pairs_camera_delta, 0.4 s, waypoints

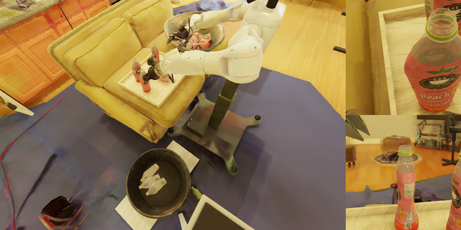R -1 -511 1143, -62 73 -28, -77 -52 36, 84. L -152 -236 964, -55 3 84, 68 -57 46, 55. Camera 1127, -2 -52 -85

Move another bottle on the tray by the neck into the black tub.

R: position x=-8 y=+27 z=-17 rotation rx=+1.2 ry=-8.4 rz=-4.1 grip=+1 | L: position x=-5 y=-30 z=+8 rotation rx=+4.1 ry=+1.5 rz=+0.1 grip=+2
